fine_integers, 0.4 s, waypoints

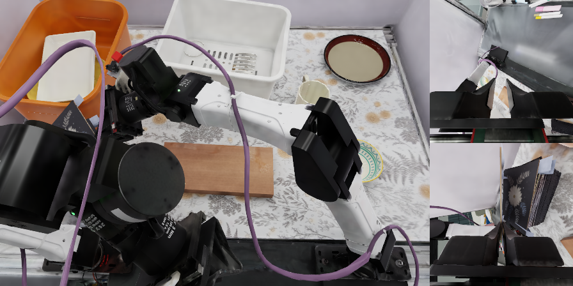R 197 265 208, -11 89 -45, 30 -40 -87, 3. L -69 4 360, -46 -66 -59, -36 75 -56, 26. Camera -118 8 775, 48 2 -88, 3 -100 -1
19728,26530,20837,-19980,-3791,-880,286,-6894,402,36028,2386,-23669,9187,2567

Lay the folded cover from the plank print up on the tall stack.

19784,26458,21002,-19901,-3825,-950,0,-6893,398,36055,2471,-23632,9206,2614
